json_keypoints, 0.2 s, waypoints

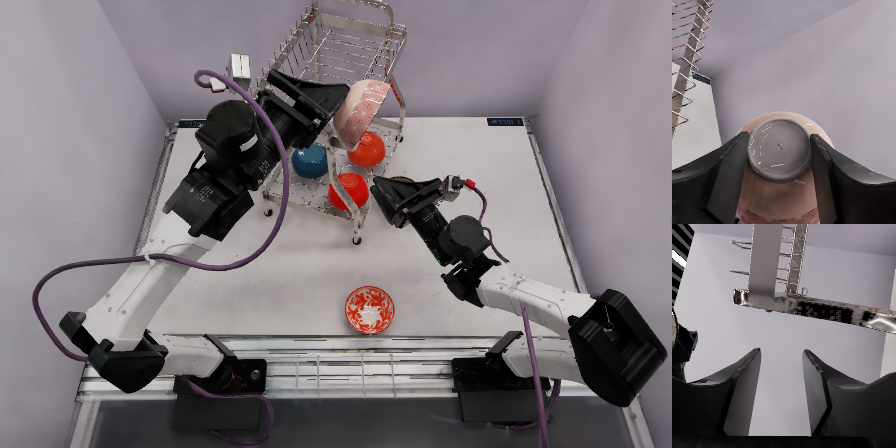R 299 -44 317, 83 52 20, 19 8 -98, 35. L 315 42 522, 87 -49 6, -26 -35 90, 51. Camera -177 25 969, 51 2 -86, 0 -100 -3
{"right": {"points": [199.4, -106.5, 292.2, 293.4, -45.8, 343.5, 303.9, -41.6, 289.6]}, "left": {"points": [211.2, 101.5, 515.2, 306.1, 29.8, 554.3, 324.7, 55.0, 490.2]}}

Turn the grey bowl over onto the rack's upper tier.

{"right": {"points": [221.4, -112.1, 283.1, 323.6, -48.7, 309.7, 327.2, -55.8, 254.7]}, "left": {"points": [242.6, 99.9, 523.5, 339.8, 29.5, 550.6, 356.9, 57.4, 506.8]}}
